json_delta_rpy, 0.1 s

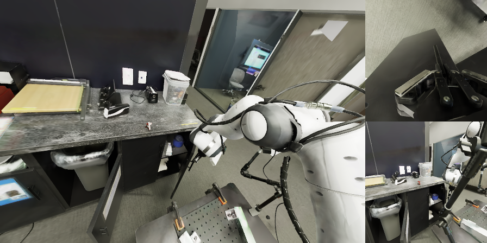R 580 -124 -148, 17 11 -98, -55 83 0, 13. Camera 183 355 565, 68 -47 -57, -39 -88 25

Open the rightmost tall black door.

{"arm": {"position": {"x": -2.1, "y": -3.8, "z": 0.0}, "rotation": {"roll": 0.1, "pitch": 0.1, "yaw": 0.2}, "grip": 0.00}}
